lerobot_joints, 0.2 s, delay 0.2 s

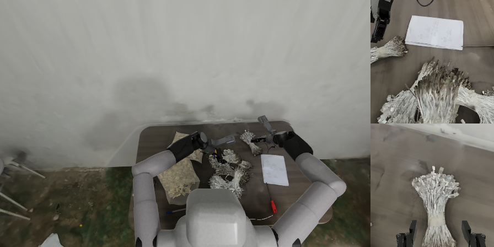R joints 98 55 -124 -64 96 31 12, 619 -386 118, 55 16 -82, 28 -96 0, 66. L joints -83 12 97 -67 -56 32 -41, 477 -146 134, 0 -62 -79, -100 0 0, 34. Camera -91 80 1185, 63 0 -78, -3 -100 -3
{"right_j1.pos": 98.0, "right_j2.pos": 54.6, "right_j3.pos": -124.0, "right_j4.pos": -64.0, "right_j5.pos": 95.9, "right_j6.pos": 30.9, "right_j7.pos": 12.0, "right_grip.pos": 93, "left_j1.pos": -83.2, "left_j2.pos": 11.8, "left_j3.pos": 96.6, "left_j4.pos": -67.5, "left_j5.pos": -56.0, "left_j6.pos": 31.6, "left_j7.pos": -40.9, "left_grip.pos": 48}

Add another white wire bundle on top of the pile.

{"right_j1.pos": 98.0, "right_j2.pos": 54.6, "right_j3.pos": -124.0, "right_j4.pos": -64.0, "right_j5.pos": 95.9, "right_j6.pos": 30.9, "right_j7.pos": 12.0, "right_grip.pos": 93, "left_j1.pos": -86.8, "left_j2.pos": 1.5, "left_j3.pos": 102.4, "left_j4.pos": -64.7, "left_j5.pos": -47.0, "left_j6.pos": 26.6, "left_j7.pos": -54.8, "left_grip.pos": 0}
